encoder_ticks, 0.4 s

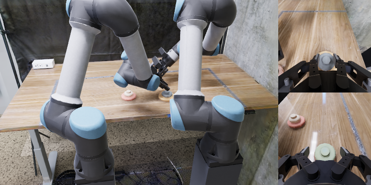R joints -195 -56 100 -120 -47 -111, 629 -103 56, -1 71 -71, 100 0 -1, 84. L joints -221 -60 123 -186 -122 39, 446 -136 78, 0 -71 -71, -100 0 0, 37. Camera -651 167 713, 85 -12 -51, -15 -99 -1
-168,1414,3186,688,1514,790,84,-469,1366,3447,-74,660,2491,37

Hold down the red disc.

-174,1392,3178,720,1514,781,37,-462,1345,3451,-54,657,2497,62
